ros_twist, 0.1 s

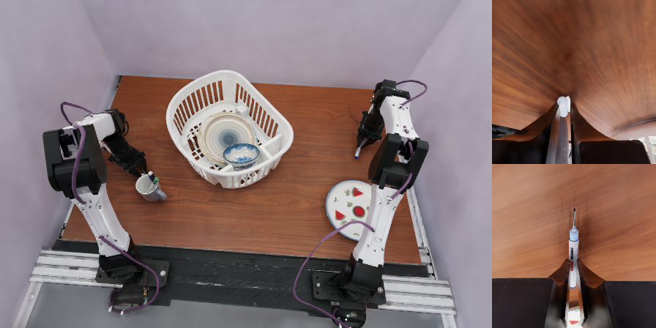R 489 -400 27, 14 -5 -99, -36 -93 -1, 10. L 309 357 14, -10 -11 -99, 84 -55 -2, 14. Camera -122 -12 906, 49 2 -87, 7 -100 1

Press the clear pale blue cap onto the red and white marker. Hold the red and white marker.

right_twist: {linear: {x: 0.002, y: 0.001, z: -0.005}, angular: {x: 0.00, y: 0.00, z: 0.00}}
right_gripper: {position: 0.000}
left_twist: {linear: {x: 0.003, y: -0.006, z: -0.002}, angular: {x: 0.01, y: -0.02, z: 0.00}}
left_gripper: {position: 0.000}
